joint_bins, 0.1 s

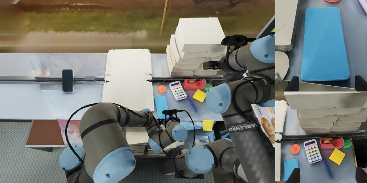R joints -74 -53 -111 -78 82 15, 372 -375 440, 51 -1 -86, -2 -100 0, 88. L joints -152 -119 -118 -20 122 -66, 275 -191 23, 57 7 -82, 12 -99 0, 88. Camera -84 -30 1004, 50 3 -87, 1 -100 -2

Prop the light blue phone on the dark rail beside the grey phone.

128 128 128 128 128 128 255 130 126 128 130 128 130 255
